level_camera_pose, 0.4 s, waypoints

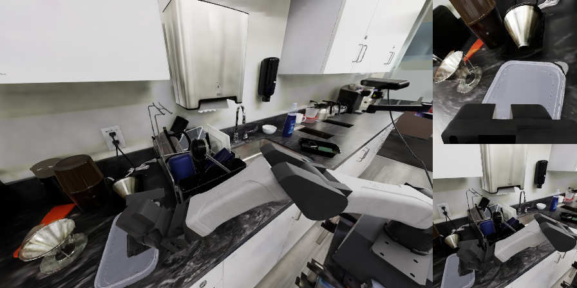R -255 444 216, -77 51 39, 62 44 65, 0. Camera 620, -1 47 88, 100 1 0
R436611304423551539562544565000

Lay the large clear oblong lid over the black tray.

R442613295425553539563542565001
